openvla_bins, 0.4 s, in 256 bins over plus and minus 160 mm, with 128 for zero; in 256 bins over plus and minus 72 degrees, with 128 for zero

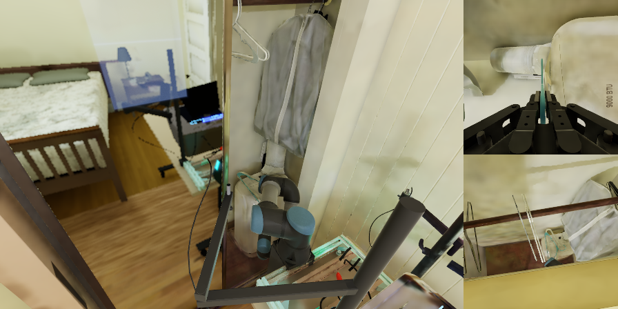R 238 349 1471, 20 -60 77, -2 78 62, 7. Camera 1039, 0 -83 -56

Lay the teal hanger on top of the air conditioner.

128 129 128 128 128 128 1
